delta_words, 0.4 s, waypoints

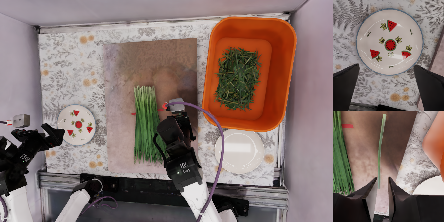R -47 707 -112, -10 91 41, 98 0 22, 19. L -577 699 -149, -11 83 54, 98 0 20, 87. Camera 872, -15 99 -8, 99 15 0

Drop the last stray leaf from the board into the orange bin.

R left 15 down 117 near 21 tipnear 3 cw 4 open 1 L right 0 tipaway 0 open 1
